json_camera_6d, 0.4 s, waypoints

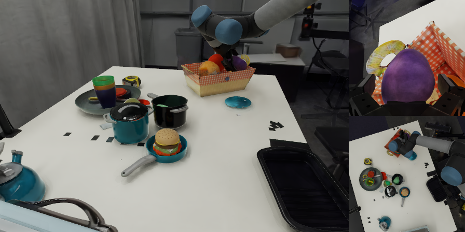R 268 -235 1005, 61 43 67, -17 90 -41, 85. Camera 403, -1 -87 -49
{"arm": {"position": [0.268, -0.235, 1.005], "rotation": [0.777, -0.133, -0.615, -0.172, 0.895, -0.411], "gripper": 0.085}}

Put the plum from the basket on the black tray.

{"arm": {"position": [0.272, -0.230, 1.011], "rotation": [0.777, -0.134, -0.615, -0.172, 0.895, -0.412], "gripper": 0.045}}
